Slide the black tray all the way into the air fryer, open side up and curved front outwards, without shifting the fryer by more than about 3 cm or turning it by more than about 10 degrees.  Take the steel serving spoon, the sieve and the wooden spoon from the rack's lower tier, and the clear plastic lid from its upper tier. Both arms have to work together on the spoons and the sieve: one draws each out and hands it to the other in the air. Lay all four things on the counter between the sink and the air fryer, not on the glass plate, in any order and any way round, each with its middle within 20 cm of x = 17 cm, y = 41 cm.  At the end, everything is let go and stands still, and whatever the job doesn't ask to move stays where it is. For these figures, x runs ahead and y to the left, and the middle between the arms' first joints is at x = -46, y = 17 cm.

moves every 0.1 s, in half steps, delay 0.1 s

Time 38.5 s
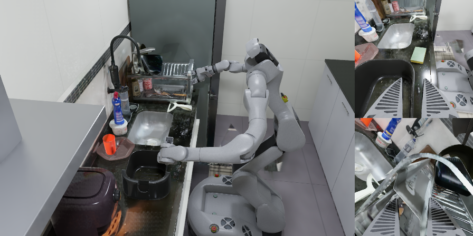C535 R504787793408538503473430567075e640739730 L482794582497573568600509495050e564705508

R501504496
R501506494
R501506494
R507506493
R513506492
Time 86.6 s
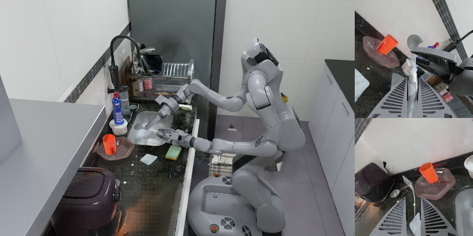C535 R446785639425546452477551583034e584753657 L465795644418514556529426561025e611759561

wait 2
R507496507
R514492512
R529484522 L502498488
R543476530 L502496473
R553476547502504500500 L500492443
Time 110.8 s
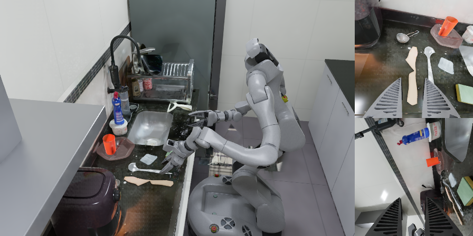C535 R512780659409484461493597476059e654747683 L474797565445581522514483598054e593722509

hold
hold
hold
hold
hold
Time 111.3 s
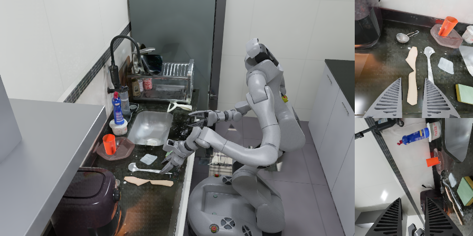C535 R512780659409484461493597476059e654747683 L474797565445581522514483598054e593722509

hold
hold
hold
hold
hold
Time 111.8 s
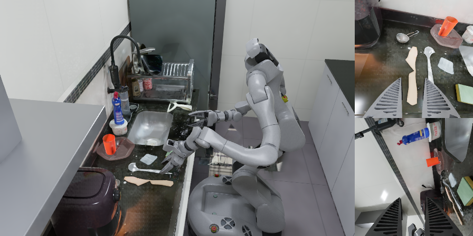C535 R512780659409484461493597476059e654747683 L474797565445581522514483598054e593722509

done
